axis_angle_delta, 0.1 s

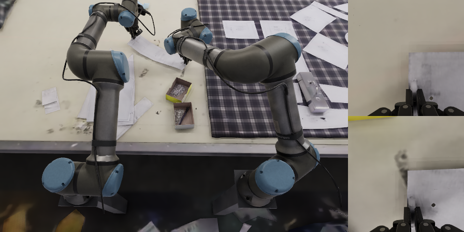R 715 -93 30, 0 -1 -100, 50 87 -1, 8. L 907 239 53, 17 9 -98, -47 -87 -17, 8. Camera -180 -17 925, 50 0 -86, 1 -100 1

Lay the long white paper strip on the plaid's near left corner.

right position: 0.1 0.2 1.4; rotation: 0.56 -0.83 0.02 0.3; gripper: 0.0
left rotation: 0.44 -0.78 0.44 0.1; gripper: 0.0
